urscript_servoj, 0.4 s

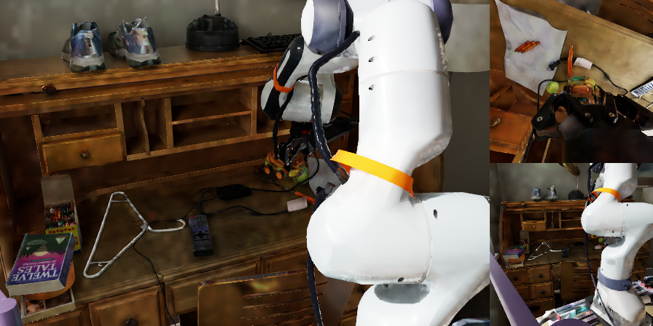R joints -34 32 3 -105 6 154 -40, 618 -370 148, 28 -11 -95, -4 99 -12, 60. Camera -272 450 715, 73 -53 -43, -58 -81 0
servoj([-0.5983, 0.5507, 0.0514, -1.8383, 0.1012, 2.6924, -0.6988])
rq_move(75)

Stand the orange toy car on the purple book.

servoj([-0.2836, 0.4733, 0.0531, -1.9141, 0.0571, 2.6763, -0.6702])
rq_move(191)
